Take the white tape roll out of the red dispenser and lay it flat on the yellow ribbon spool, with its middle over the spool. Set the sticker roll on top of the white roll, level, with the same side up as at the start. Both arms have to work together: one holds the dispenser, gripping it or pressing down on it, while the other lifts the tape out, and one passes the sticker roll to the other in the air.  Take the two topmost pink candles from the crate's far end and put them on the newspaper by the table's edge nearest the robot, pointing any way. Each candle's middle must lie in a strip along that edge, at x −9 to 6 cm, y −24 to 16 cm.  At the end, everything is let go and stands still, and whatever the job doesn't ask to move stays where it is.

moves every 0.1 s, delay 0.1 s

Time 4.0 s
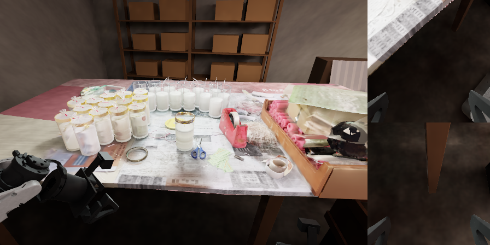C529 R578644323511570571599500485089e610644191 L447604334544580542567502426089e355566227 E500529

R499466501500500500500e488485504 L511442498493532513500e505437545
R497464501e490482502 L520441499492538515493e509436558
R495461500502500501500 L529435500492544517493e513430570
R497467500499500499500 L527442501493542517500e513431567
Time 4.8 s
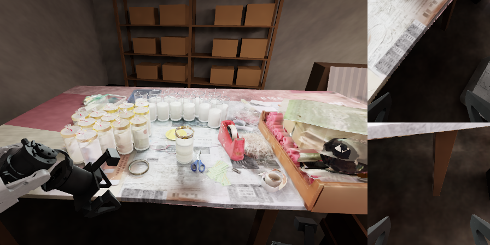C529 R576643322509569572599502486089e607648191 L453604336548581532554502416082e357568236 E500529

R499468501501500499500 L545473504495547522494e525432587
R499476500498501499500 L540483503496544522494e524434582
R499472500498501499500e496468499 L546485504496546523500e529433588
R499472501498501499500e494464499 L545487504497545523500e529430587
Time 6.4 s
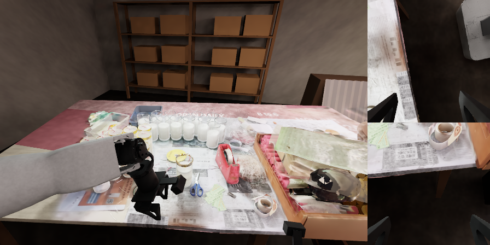C528 R570642325508569572599502488089e603647194 L487620343532595495475503403068e380562284 E500529

R498473501497501499500e496461500 L516486501501507503493e516482513
R498469501497501499500e497461500 L519485502501509503500e520484516
R498472501497501499500e495461499 L520489499500509502500
R498467500e496461500 L524490497499511503500
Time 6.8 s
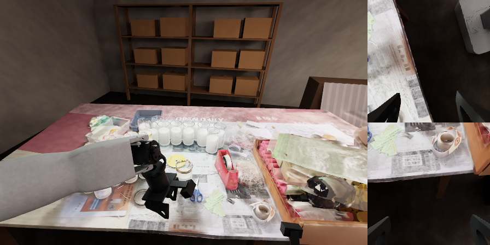C529 R567644319507570572599502488089e600648188 L491625340528596494464504407061e385566285 E500529

R499466500498501498500e496461499 L524487499500510504500
R499467501e496461499 L523484501501510503500e524483516
R499474501498501498500e495461500 L519486500501508502500e520487510
R500477501e496471500 L515492498499506501493
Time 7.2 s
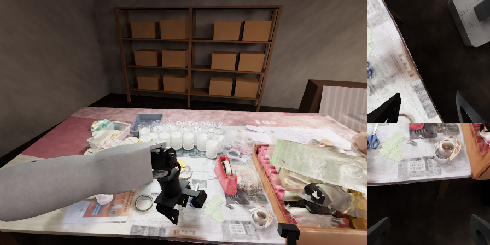C529 R567646320507569572599502488089e600650189 L500633342523597491452503412061e394570293 E500529

R500481501e496471500 L512496496499505502493
R502482501 L511493498500505502500e512495505
R502485501 L511492499501505501500e511497504
R502488501 L512497497500504501500
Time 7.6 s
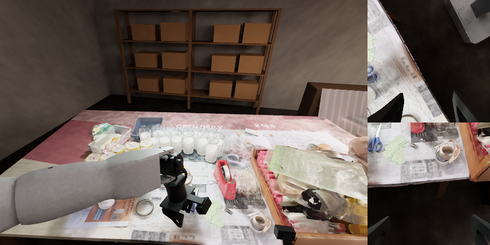C528 R565648318509570571599501487089e597650186 L502639341520597489446501416054e397576296 E500529

R502489502e501490501 L508501497500503502500
R501487501 L510494500501503501500e510496503
R502490501 L509494500501503500500e508501501
R503494501e501490501 L507499499
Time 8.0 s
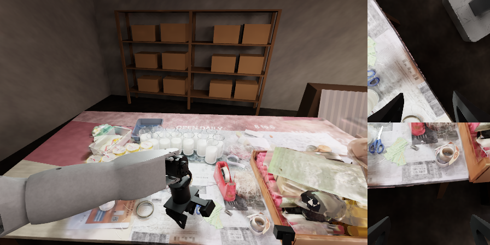C529 R565649319507570571599501489089e599651188 L505641342518598489444501417054e401578295 E500529

R503493502 L504501495
R503496502 L503501496
R504498502 L504500498
R504499502 L504500498
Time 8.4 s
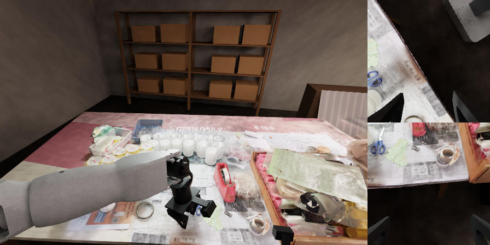C528 R566648321508570571599501488089e599650190 L507641345518598488443500418054e403579298 E500529

R504498502 L504500498
R503498501 L503500498
R502498501 L501500498
R502498500
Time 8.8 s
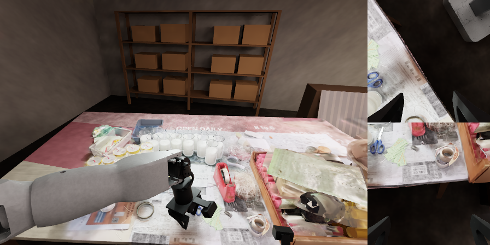C528 R566648321508571570599501488089e599650190 L508642344518598488443500418054e404579299 E500529

R501498500
hold
R500498500
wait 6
R500498500
hold
hold
hold
hold
hold
E450666
E450666
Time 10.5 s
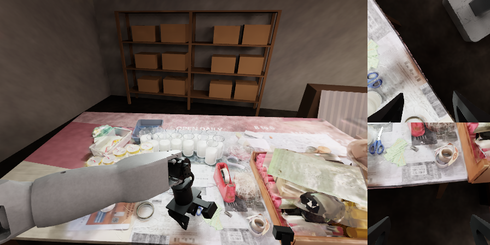C528 R567648321509570570599501487089e599650190 L508642344518598488443500418054e404579299 E499533

E472627
E499552
E500508
hold
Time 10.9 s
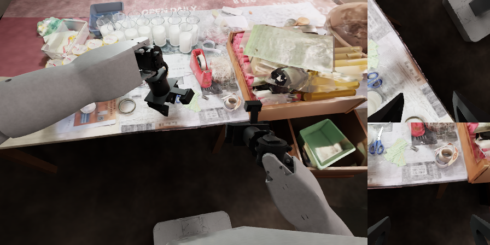C562 R546642322496570571600501505089e600643198 L484635334520598491458500409054e389573272 E490562

B505499500
B510499500
B515498500
B519498500
B520497500
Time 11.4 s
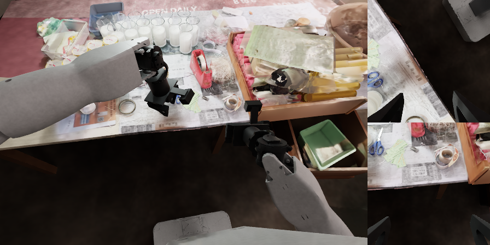C562 R545642322496570571600501505089e600643198 L484635335520598491457500409054e389573272 E490562

B520497499
B520497499
B520497499
B520497499
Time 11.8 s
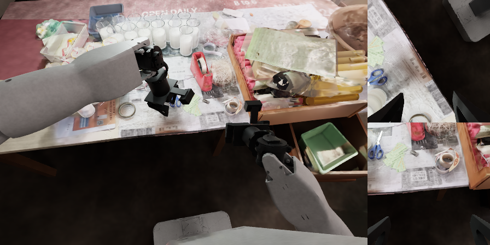C562 R550642323496570571600501505089e605644199 L488636335520598491458500409054e394573272 E490562

B520497499
B520496500
B520496499
B520496499
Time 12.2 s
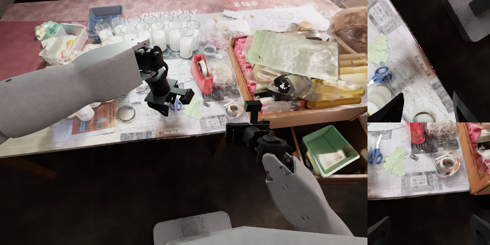C562 R554643322496570571600501505089e608644198 L492636334520598491457500409054e397574272 E490562

B520497499
B520497499
B520497499
B520497499
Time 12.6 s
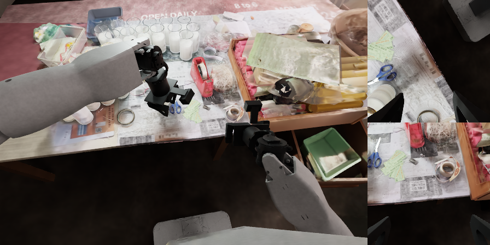C561 R554640323496570571600501505089e609641200 L492633335520598491458500409054e397571273 E490562

B521496499
B521496499
B521496499
B520497499
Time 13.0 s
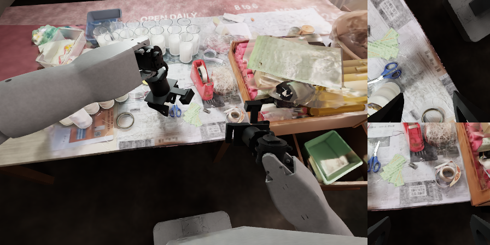C562 R548644326496570571600501505089e603645202 L486638338520598491458500409054e392575275 E490562

B520497499
B520497499
B520497499
B520497499
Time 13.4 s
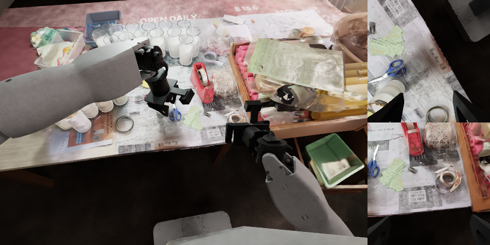C560 R550640328497570571600501504089e605642203 L489634340520598491457500410054e394571278 E490562

B520497499
B520496499
B520496499
B520496499
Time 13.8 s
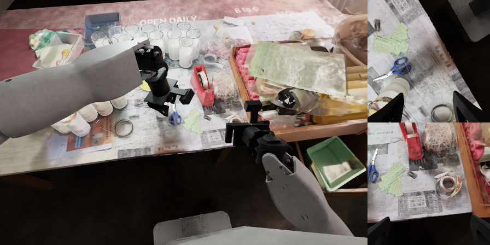C562 R549642324495570571600501506089e606644201 L488636336520598491459500409054e394573272 E490562

B520497499
B520497500
B520497500
B520497499
